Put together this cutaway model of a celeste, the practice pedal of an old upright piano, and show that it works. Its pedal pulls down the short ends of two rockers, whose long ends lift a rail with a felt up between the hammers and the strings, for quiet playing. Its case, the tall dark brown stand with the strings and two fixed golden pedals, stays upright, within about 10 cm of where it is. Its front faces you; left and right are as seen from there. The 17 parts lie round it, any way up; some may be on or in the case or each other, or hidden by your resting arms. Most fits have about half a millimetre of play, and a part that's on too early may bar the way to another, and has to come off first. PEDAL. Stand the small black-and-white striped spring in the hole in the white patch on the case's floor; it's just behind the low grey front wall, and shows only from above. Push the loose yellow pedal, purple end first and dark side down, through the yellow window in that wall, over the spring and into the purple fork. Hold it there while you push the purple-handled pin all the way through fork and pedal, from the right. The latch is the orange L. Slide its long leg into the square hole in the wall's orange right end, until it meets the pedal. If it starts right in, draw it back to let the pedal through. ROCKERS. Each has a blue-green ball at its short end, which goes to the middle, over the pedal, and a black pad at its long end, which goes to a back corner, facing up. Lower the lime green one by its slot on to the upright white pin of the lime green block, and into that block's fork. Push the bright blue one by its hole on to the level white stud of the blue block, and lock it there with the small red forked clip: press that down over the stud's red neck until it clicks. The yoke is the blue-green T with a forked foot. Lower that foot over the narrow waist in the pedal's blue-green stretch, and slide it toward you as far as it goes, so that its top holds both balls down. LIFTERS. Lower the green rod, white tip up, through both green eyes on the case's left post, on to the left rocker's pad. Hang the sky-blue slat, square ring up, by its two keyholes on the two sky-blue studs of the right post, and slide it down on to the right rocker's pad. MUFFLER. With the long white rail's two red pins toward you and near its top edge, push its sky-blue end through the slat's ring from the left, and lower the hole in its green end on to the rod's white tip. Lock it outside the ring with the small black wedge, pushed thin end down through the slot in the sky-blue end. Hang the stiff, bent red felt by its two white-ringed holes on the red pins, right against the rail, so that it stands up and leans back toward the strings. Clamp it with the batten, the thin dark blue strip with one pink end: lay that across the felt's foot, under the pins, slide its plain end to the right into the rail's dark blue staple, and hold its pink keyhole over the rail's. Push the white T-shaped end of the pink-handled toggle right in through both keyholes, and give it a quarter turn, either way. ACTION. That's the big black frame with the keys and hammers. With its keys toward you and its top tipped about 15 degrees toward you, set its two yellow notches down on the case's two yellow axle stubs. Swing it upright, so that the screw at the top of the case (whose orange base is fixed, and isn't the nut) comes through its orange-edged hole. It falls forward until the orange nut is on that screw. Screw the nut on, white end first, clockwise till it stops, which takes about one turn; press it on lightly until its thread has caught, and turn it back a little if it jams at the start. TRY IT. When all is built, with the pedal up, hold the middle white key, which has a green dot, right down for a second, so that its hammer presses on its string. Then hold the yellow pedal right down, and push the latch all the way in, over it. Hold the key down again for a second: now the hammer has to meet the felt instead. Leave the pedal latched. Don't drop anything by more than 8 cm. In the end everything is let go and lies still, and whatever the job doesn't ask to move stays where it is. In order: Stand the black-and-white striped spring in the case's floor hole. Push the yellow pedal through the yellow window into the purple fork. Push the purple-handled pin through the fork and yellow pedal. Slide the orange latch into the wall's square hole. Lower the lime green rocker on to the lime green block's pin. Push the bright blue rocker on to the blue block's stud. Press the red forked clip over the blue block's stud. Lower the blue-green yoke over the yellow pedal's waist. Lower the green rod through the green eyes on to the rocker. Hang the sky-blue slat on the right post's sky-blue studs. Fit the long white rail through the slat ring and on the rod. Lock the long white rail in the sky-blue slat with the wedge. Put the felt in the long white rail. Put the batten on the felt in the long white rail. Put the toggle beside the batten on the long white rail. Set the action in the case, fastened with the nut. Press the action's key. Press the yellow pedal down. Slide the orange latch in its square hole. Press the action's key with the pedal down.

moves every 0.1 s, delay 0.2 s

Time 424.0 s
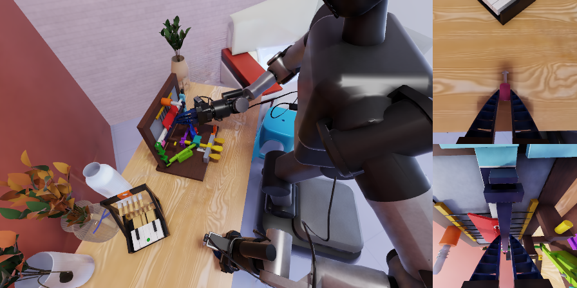C556 R455653379405501470502600499015e575625434 L500696261445582516527499596019e594606238

hold
R500499501
R501499502499499499490
R501499503
R500500503
R500500502
R501500503
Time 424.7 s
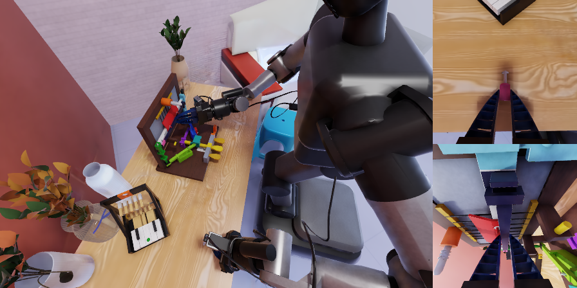C556 R455653380405502469502600499015e575625435 L500696261445582516527499596019e594606238

R501500504
R501500504
R501500503
R501500503
